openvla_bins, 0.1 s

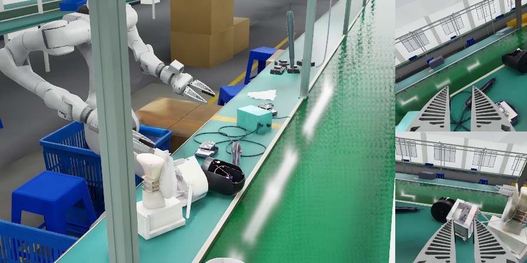R -177 53 1749, 88 44 -19, -31 23 -92, 42. L 45 -144 2108, 80 50 -32, -59 62 -51, 48. Camera 888, 0 -93 -38

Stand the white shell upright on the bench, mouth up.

118 139 142 141 135 120 0 124 137 109 133 146 129 91
